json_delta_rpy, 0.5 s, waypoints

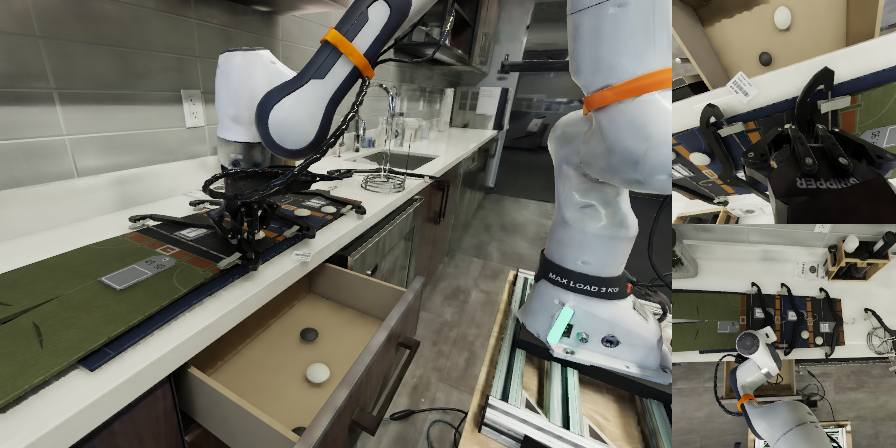R 545 260 237, 14 -3 -99, 25 97 0, 23. Camera 80 649 523, 50 -78 -37, -83 -55 3

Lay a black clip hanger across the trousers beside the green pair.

{"arm": {"position": {"x": -0.9, "y": 5.6, "z": -1.1}, "rotation": {"roll": -0.7, "pitch": -1.6, "yaw": 1.7}, "grip": 0.05}}
